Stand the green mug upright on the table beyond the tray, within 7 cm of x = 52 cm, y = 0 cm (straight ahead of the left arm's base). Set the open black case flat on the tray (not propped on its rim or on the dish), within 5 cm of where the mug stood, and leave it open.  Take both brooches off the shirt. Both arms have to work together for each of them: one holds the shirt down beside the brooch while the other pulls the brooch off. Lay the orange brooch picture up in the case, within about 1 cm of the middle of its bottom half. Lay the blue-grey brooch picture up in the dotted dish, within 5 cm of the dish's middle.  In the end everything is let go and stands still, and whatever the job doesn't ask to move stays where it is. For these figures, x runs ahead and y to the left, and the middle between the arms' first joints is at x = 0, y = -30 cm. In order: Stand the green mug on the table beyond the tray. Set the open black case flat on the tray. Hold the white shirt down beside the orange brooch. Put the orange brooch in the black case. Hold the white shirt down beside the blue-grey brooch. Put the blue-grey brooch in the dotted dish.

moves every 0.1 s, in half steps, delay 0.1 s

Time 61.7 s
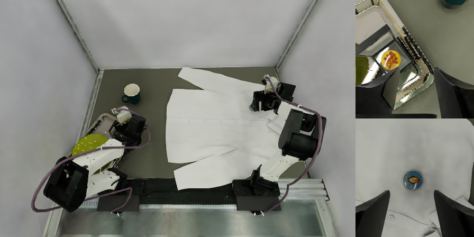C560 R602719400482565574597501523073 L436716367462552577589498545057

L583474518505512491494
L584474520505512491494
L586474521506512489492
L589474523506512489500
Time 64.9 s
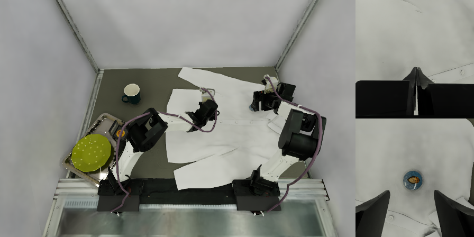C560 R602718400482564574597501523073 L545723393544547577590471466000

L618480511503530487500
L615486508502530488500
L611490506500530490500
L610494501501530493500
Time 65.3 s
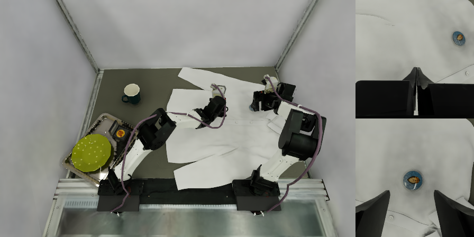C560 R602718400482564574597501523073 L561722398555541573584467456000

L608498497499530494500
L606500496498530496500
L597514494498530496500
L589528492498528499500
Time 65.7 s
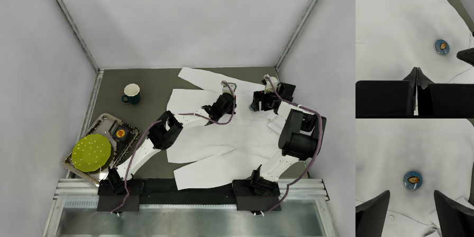C560 R602718400482564574597501523073 L576723402564537567577463447000

R498516506 L560554487496522502500
R497532510 L537572483495516503500
R498534509 L519556477495512506500
R497544510 L515532479496510505500
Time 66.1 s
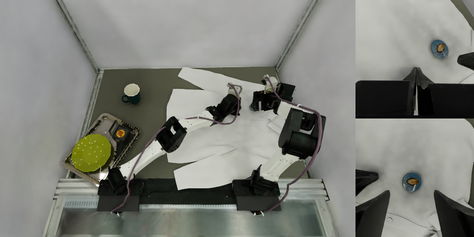C560 R602721402482564574597501523073 L582733403568538563574463443000

R494546511 L511522480496508505500
R491550514 L508530478495508506500
R488550508 L506536477494508508500
R487544503 L506542477494508508500
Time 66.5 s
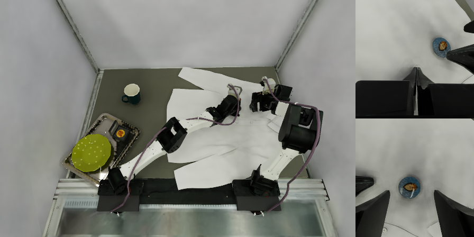C560 R602727404482564575597501523073 L582733403568538563573463443000

R490536500 L505546475492508509500
R490532497 L505552475492508509500
R489534494 L503556474491508511500
R489534491 L501560473491508511500
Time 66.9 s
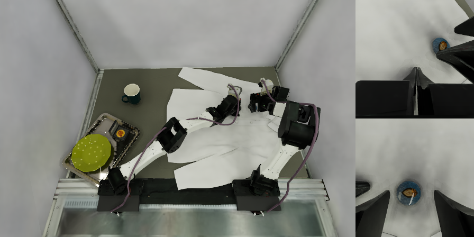C560 R602730406482563576597500523073 L582733403568537563573463443000

R489536491495500503500 L499566473490508512500
R490534490493502502500 L498568470489508514500
R489528488493502502500 L497568472489508514500
R489520488 L497568472489508514500
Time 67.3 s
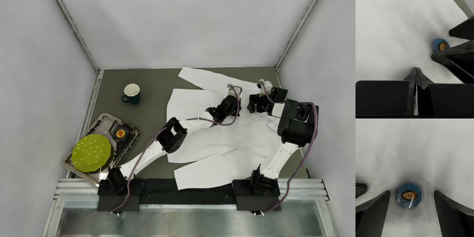C560 R602733406482564575597500523073 L582733403568537563573463443000

R489514488 L497568472489508514500
R492514488 L497568472489508514500
R492514488 L497568472489508514500
R492514488 L497566472489508514500
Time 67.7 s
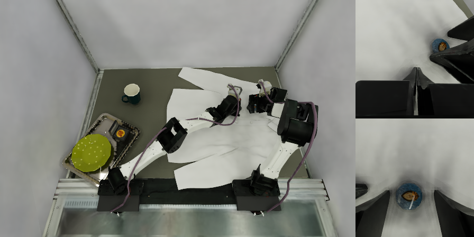C560 R601733406482564575597501523073 L583733403569536563573463442000

R493512489 L496566471487508516500
R495510491 L496566471487506516500
R495510491 L494566472487506516500
R495508491 L493566471487506516500
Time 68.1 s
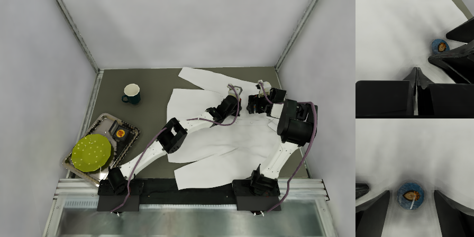C560 R601734406483563575597500522073 L583733403569536563573463442000

R495508491 L493566471487506516500
R495508491 L493566471487506516500
R495508491 L493566471487506516500
R495508491 L493564471487506516500
R495508491 L493564471487506516500
R496508492 L493564471487506516500
R496508492 L493564471487506516500
R496508492 L493564471487506516500
R496508492 L493564474487506516500
R496508492 L494564472487506516500
R496508492 L493562471487506516500
R496506492 L491562472489506517500
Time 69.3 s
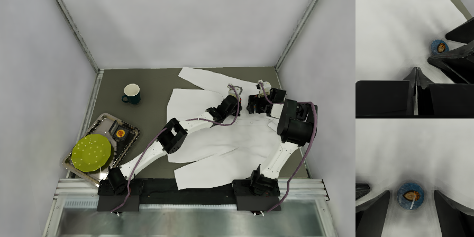C560 R601734406483563575597500522073 L584733403569535563572462442000

R496508492 L490562471489506517500
R496506492 L490562471489506517500
R496506492496498502460 L490562471489506517500
R496506492496498502460 L490564471489506517500
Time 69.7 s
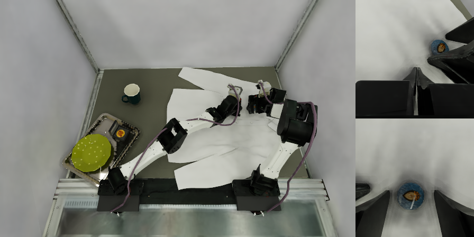C560 R601734406483564575597500522063 L584733403569535563572462442000

R496508492497498503460 L490564471488506518500
R499504494499500502460 L490566471488506518500
R499504494497500500460 L489562473489506517500
R499502494497500500460 L489560473489506517500
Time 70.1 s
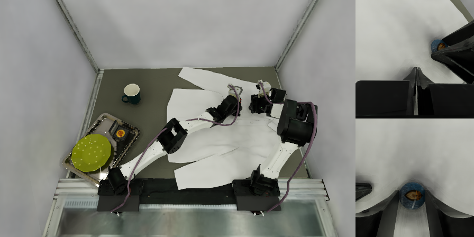C560 R601734406482564575597501523042 L584733403569535563572462442000

R500484497500500500490 L489562473489506517500
R499464502 L489562473489506517500
R499436502 L489562473489506517500
R500410503 L489562473489504517500
R502414510507500498490 L489562476489504517500
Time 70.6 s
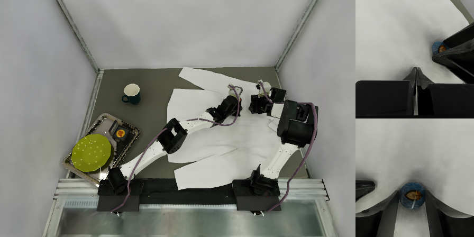C560 R599733401480569570597505522042 L584733403570535563572462441000

R513414534518500494490 L489562476489504517500
R522418552526500490490 L489560476489504517500
R525422559530500488490 L489562476489504517500
R528418564533500488490 L489562476489504517500
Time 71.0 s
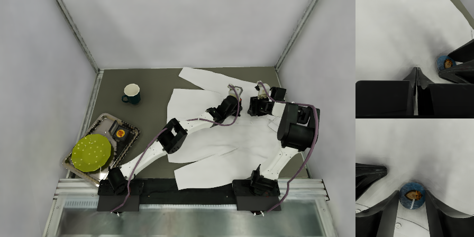C560 R597733397479573565597509522042 L584733403570535563572462441000

R528418567534500487490 L489560476489504517500
R526422563534500487490 L489560476489504517500
R522436549529500490490 L489560476489504517500
R518460532520500491490 L489560476489504517500
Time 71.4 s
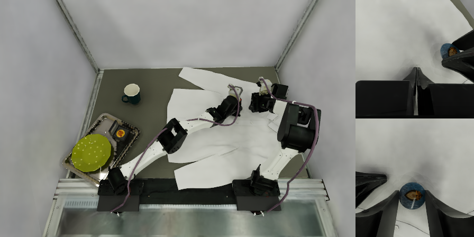C560 R599725403481567572597504522042 L584733403570535563572462441000

R512484520512500494490 L489562476489504517500
R508498509505500497490 L489560476489504517500
R506502505 L489562476489504517500
R503506500 L489560476489504517500
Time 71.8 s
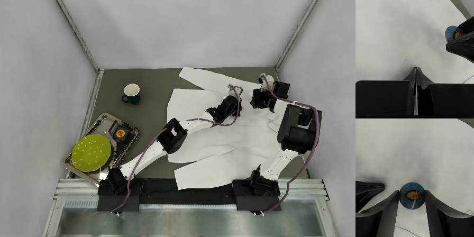C560 R600721406482563575597501523042 L584733403570535563572462441000

R501508498 L489560476489504517500
R500510497 L489560476489504517500
R500510497 L489560476489504517500
R500508497 L489560476489504517500
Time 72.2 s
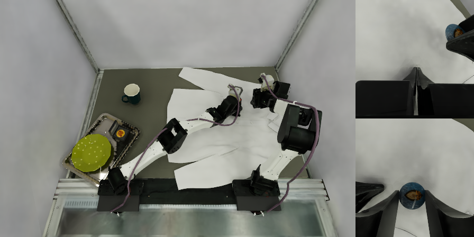C560 R600721406482563576597500523042 L584733403570535563572462441000

R500508497 L488562477489504517500
R500508497 L489560476489504517500
R500508497 L489560476489504517500
R500508497 L489560476489504517500
R500508497 L489560476489504517500
R500508497 L489560476489504517500
R500506497 L489562476489504517500
L489560476489504517500
L489560476489504517500
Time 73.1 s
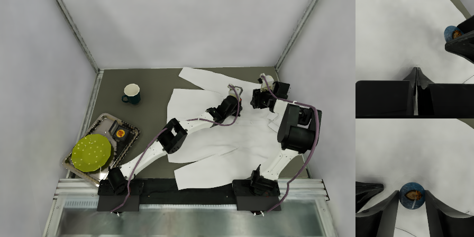C560 R600722406482564575597500523042 L584733403570535562572462441000

L489560476489504517500
L489548476489504514500
L490534477489504514500
L492512478490504512500
L495490481491504511500
L497468482492504509500
L498448483494504508500
L498424483496504505500
L499400486499502502500
L491376482
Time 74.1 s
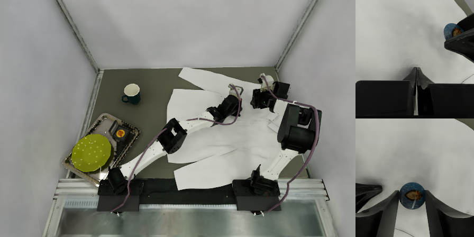C560 R600722406482564575597500523042 L583733401568541560573464442000

L484352482
L488354490505500491514
L499352502510500485505
L511352514515498476500
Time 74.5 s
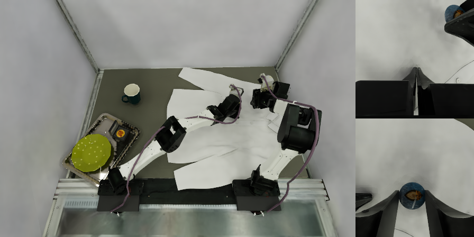C560 R600722406482564575597500523042 L579733396565551556575467443008

L514356521516498474500
L515352523517498473500
L517350524517498473505
L518354522519498474505
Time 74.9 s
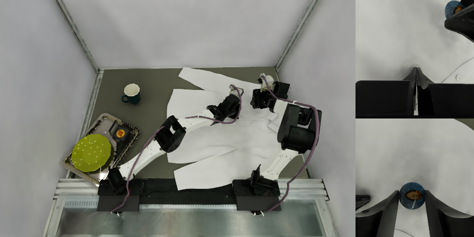C560 R600722406482564575597500523042 L579733396565551556575467443000

L498340519517496475505
L476344514516494480505
L446370513514492489506
L428400522513490493506
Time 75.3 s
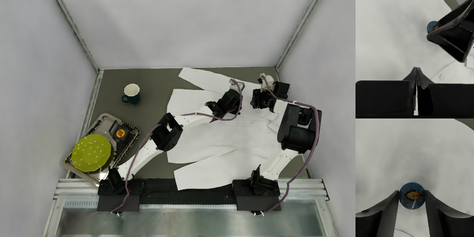C560 R600722406482564575597500523042 L577715395569544558573465441001

R484496495500498500490 L416432530514488499506
R468490492502494501490 L407456538512486502505
R443482485503490503490 L404462538512484504507
R420472478505486504490 L406456537513484503506
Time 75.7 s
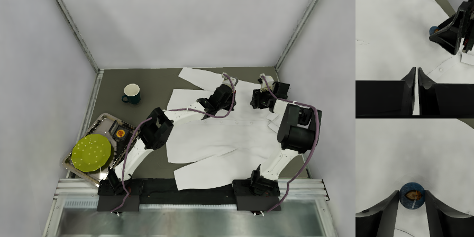C560 R599723405481564574597501523042 L564709396566544561575468442006

R404458479507482503490 L408446534514484501510
R401446482509482505490 L408440534516484500507
R406448480509484505490 L407442535514484501511
R406458476505486507490 L404448535513484503507
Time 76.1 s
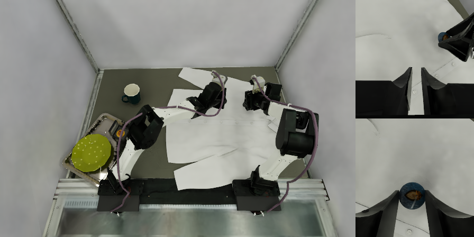C560 R585718403473562574594501533042 L551703397562544565578471445017

R406466470504486508490 L404454535512484504512
R407466471504486508490 L402458531512484504508
R407466471505488507490 L404462530511484506512
R407466471505488507490 L403462527511484506507
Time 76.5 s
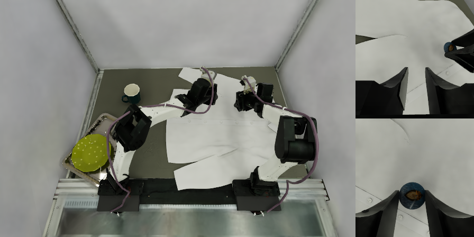C560 R571715399465560572591503542042 L537698400557543570582475448031

R407466471505488507490 L405462528512486507512
R410468471505488507490 L400464527511486509508
R412470469506488508490 L400468527511486509512
R413472468506488508490 L402470526509486508507
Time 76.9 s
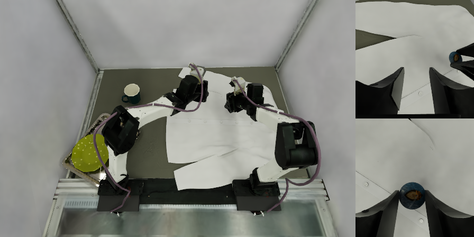C560 R557711395458559569587503550042 L524691402553541574585479451044

R412474469506488508490 L401474523508486509512
R411470474508488509490 L403476521505486509508
R409468475509488508490 L401478520505486509512
R409466475511488509490 L401482517504488511507
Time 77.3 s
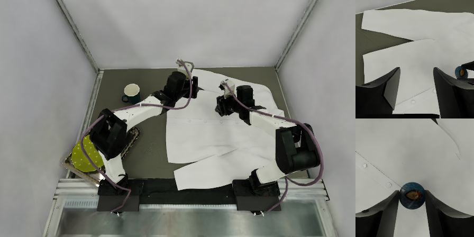C560 R544711390451558565582505557042 L510685405547538580588483456058

R411466477512488510490 L399488513503488513509
R411464477514488511490 L400490512501488514505
R412466478514488511490 L403492511499490514507
R411466477514488511490 L404494510499490514500
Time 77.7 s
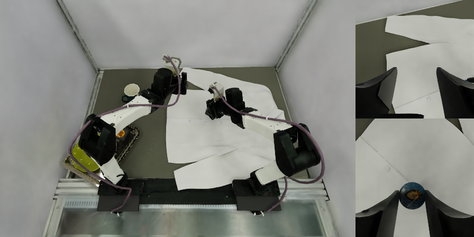C560 R530709385444557561576506564042 L496679407540536584591488461067

R408466477513488513490 L404496510499492514506
R408470477513488513490 L404500507497492513500
R408472477513488513490 L407498507497492513500
R408476480513488513490 L407498507497492513500
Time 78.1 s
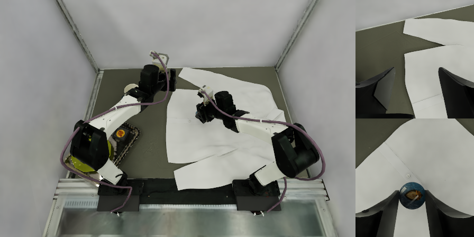C560 R517707379437553557570506571042 L481675409534535587594493466073

R407480481511488512490 L408498508497492513500
R404480481510488513490 L407498507497494513500
R402474485511488514490 L408500508496494512500
R398464486515488517490 L410500506496494512500
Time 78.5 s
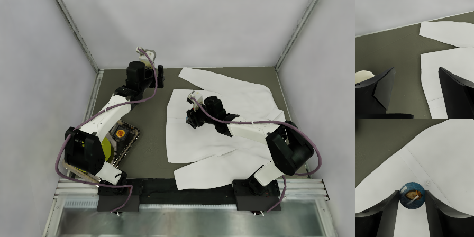C560 R505710373432552551563506577042 L467670411528534590596497471073

R396458488516488518490 L439508502495496509500
R395458487516488518490 L469514500495500506500
R393462485513488519490 L491518498493502505500
R393464485513488519490 L498522499492502504500
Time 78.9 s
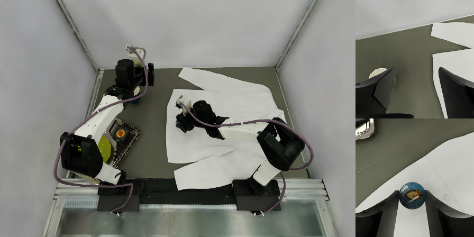C560 R492710369426549547556506583042 L460668411525533591596500473073

R395464484513488519490 L496522499492500504500
R396464482513488519490 L496522499493500502500
R396464480513488519490 L496518502494500501500
R394464478512488520490 L497516503
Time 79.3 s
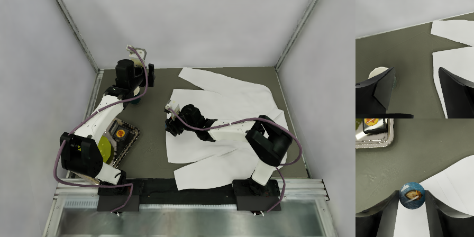C560 R478710364421546542549505587042 L460669411526535590596501472073

R394466478512488520490 L497514503
R392466477512488520490 L497514503
R392466477512488520490 L497512503
R394466475512488520490 L497512503
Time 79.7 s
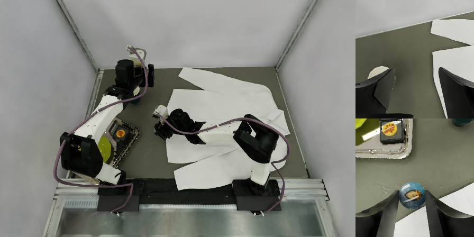C560 R465711360417542536542504591042 L460669411526535590596500472073

R395466474510486519490 L499510504
R395468474510486519490 L500508503
R395468474510486519490 L502504501
R396472470510486519490
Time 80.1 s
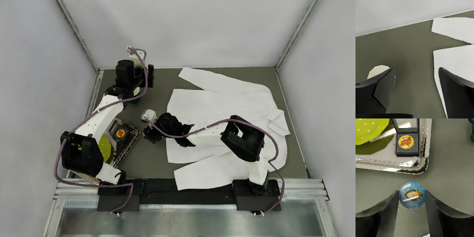C560 R451712356413539531535503594042 L459671411525537589596500473073

R396474467510484519490 L502496501
R395474464510484519490 L502496501
R395474464510482519490 L502496501
R395474464510482519490
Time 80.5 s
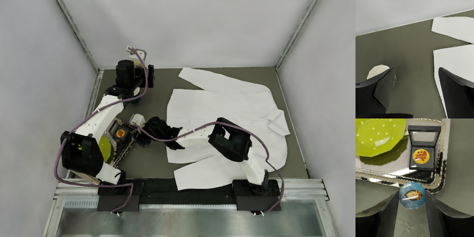C560 R438714352410535526529502596042 L459671411525537589596500473073

R397474462512482517490 L502496501
R396476460512480517490 L502496501
R397480455510480516490
R400484452509480515490
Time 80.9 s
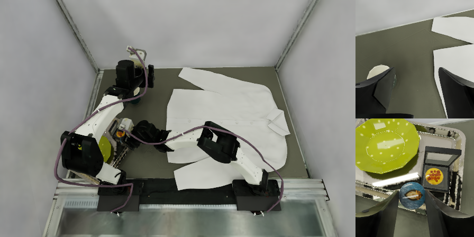C560 R424714348407530521522499598042 L459671411525537589596500473073

R403490452508480512490
R404496450507478511490
R407500450506478508490
R409506450505478507490
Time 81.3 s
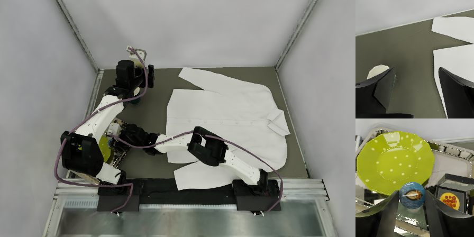C560 R409714344404524515515497599042 L459671411525537589596500473073

R439504458505482504490
R447512464503486503490
R454518471502490501490
R449514477502492504490
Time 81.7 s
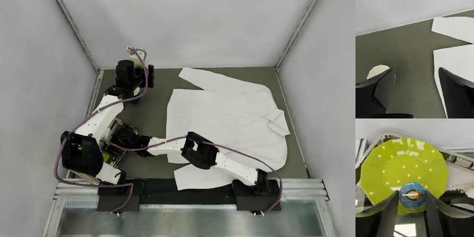C560 R401717342403523511510496599042 L459671411525537589596500473073

R462514474500492503490
R473518473500492500490
R477512474502494501490
R475502477502494504490
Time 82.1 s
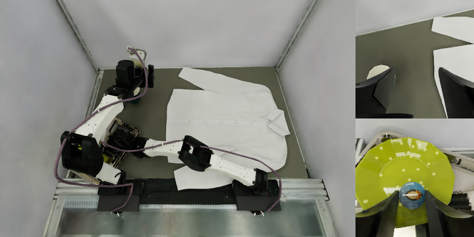C560 R397723342403524510509496600042 L459671411525537589596500473073

R475500477502494504490
R478500477502494504490
R479502475502494504490
R481504476502494504490
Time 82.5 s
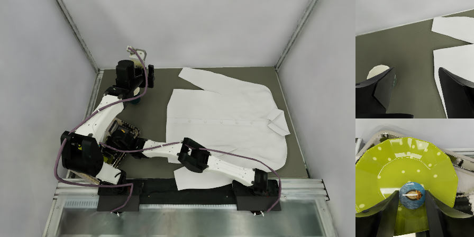C560 R395725342403524510509496600042 L459671411525537589596500473073

R481500476502494504490
R485496477502494504490
R489490476500494503490
R489486476501494506490
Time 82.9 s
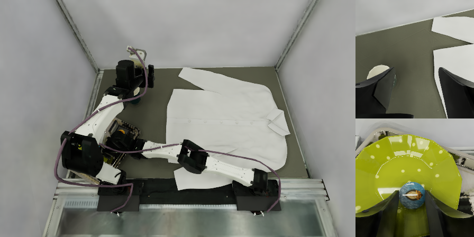C560 R394727342403524509509496600042 L459671411525537589596500473073

R489484476501496506490
R489484476501494506490
R490484477501496506490
R493484484501496506490
R495488493
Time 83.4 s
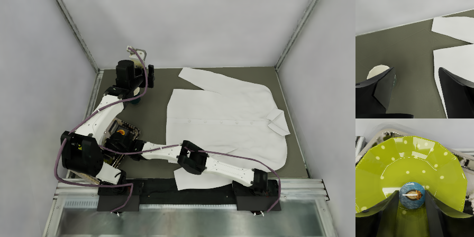C560 R393726338403524507507496600042 L459671411525537589596500473073

R497488503
R498488509
R498490509
R499490507
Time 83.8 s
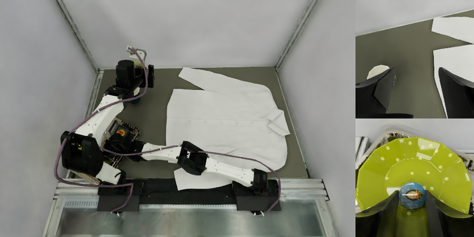C560 R392726338403523507506496600042 L459671411525537589596500473073

R499494507
R501498506
R502502504
hold
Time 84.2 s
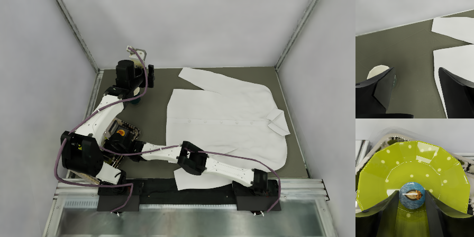C560 R392724338402521507506495600042 L459671411525537590596500473073

R502502501500500497516
R500502500500500497516
R500502500500500497516
R503506500
R504518498
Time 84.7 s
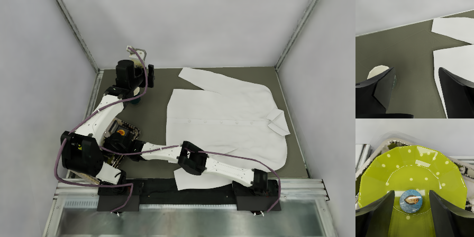C560 R391722338402519507506495600058 L459671411525536590596500473073

R506524499498500493500
R504522498498500493500
R511502499
R517482498
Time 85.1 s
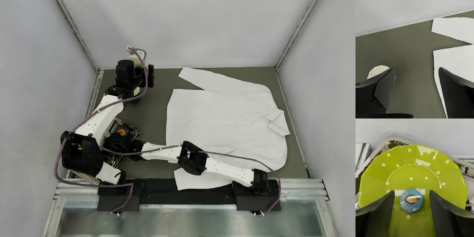C560 R392723338403521507506495600058 L459671411525536590596500473073

R525450497
R527390499502500507500
R520356498502500510500
R514348499504500511500
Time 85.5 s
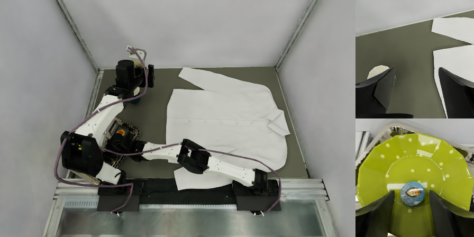C560 R397724336404527506505497600058 L459671411525536590596500473073

R504372501506500512500
R504404501504500508500
R504430501502500507500
R503444500503500505500
